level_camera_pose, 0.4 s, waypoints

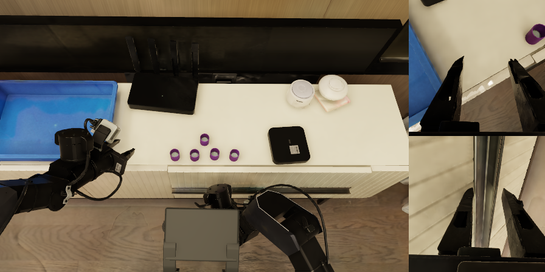R 72 997 281, -1 75 66, -1 66 -75, 26. L -194 738 329, 38 64 67, 87 0 -50, 41. Camera 854, 2 90 44, 100 -2 0
R518749320499575566499566425026 L452684332538564567587500450041

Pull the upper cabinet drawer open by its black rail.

R518751320499576565500565424000 L452684332538564567587500450042
